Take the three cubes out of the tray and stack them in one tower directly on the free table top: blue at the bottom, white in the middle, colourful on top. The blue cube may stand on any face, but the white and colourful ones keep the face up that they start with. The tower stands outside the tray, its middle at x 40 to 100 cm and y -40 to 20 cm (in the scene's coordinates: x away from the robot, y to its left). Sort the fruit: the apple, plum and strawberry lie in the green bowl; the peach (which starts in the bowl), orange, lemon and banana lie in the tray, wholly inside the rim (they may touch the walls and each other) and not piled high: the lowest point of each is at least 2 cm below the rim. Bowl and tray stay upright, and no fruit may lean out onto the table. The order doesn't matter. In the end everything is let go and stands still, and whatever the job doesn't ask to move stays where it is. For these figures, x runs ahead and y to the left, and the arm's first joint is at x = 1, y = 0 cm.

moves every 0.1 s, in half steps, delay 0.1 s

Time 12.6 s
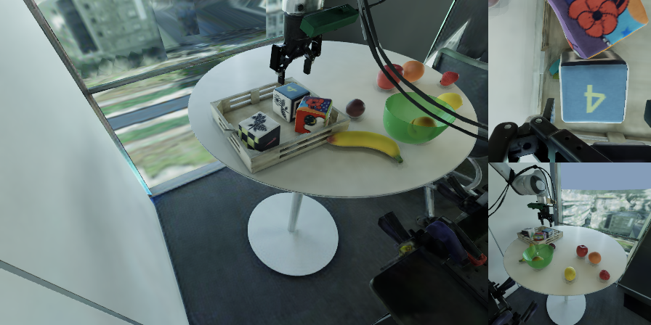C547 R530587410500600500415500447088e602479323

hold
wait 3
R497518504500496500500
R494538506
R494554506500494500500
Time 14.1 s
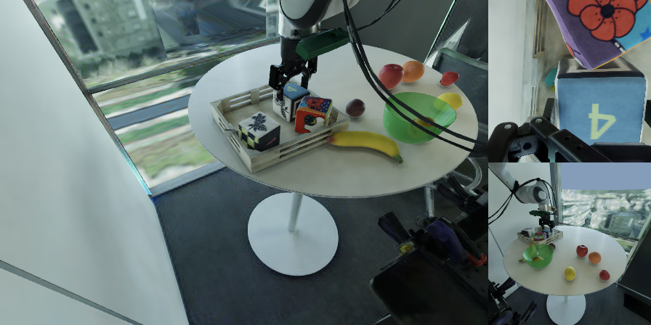C547 R529600410502600498416501446088e599485327

R495522507505496504500
R495516507505496504500
R497512506504496503500
R498506505502496503500
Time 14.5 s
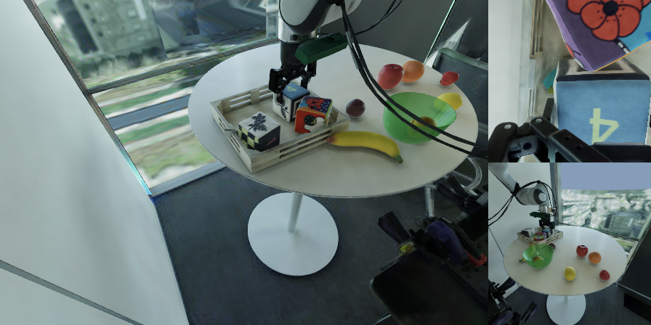C547 R529602410502600498416501446088e599486328

R497502506503496505500
R497502506503496505500
R497502506503496505500
R499502503
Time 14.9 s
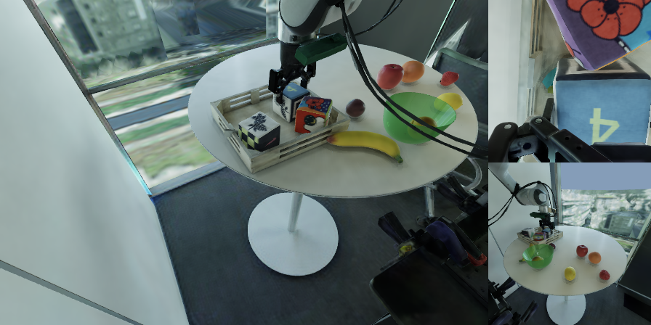C547 R529603411501600499416501446088e599486328

hold
R503504498
R505502497
R504500495
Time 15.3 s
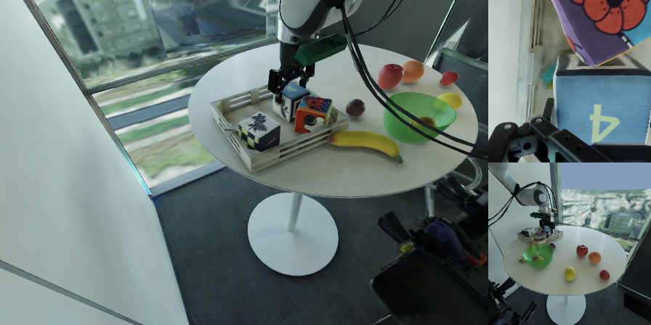C547 R528603412500600500417500444088e599486328

R503498496
R501496497
R501496497
R501496497
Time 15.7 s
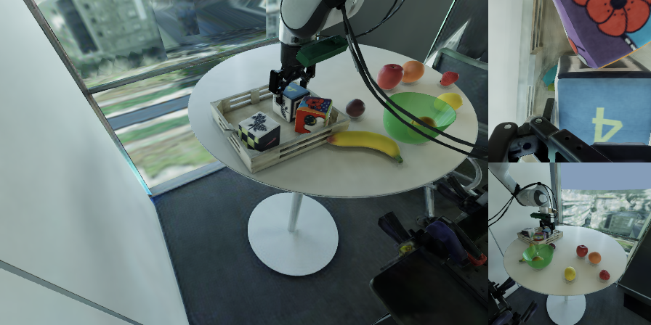C547 R529604411500600500417500444088e599486328

R501496497
R501496497
R501496497
R501496497
R501496497
R501498497
hold
